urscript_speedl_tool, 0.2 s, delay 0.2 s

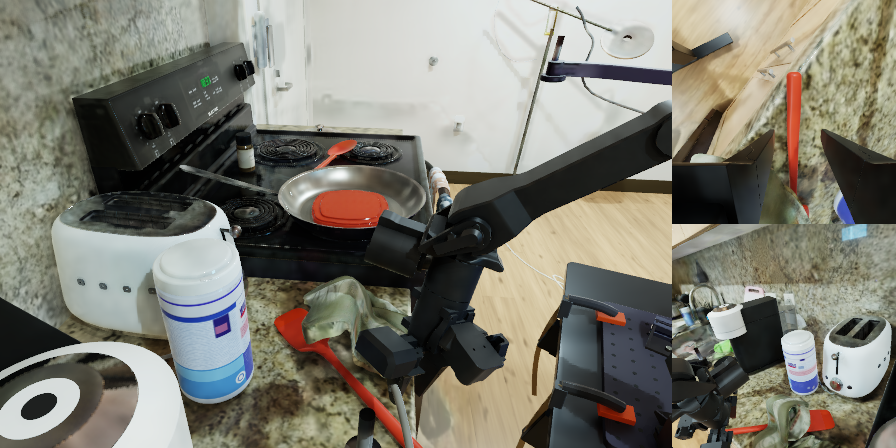R 91 455 383, -27 94 -21, -78 -34 -53, 42. Camera 519, 0 49 87, 100 0 0

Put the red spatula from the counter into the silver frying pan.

speedl(in_tool([0.001, -0.001, 0.002, 0.00, 0.00, 0.00]), a=5)
rq_move(124)
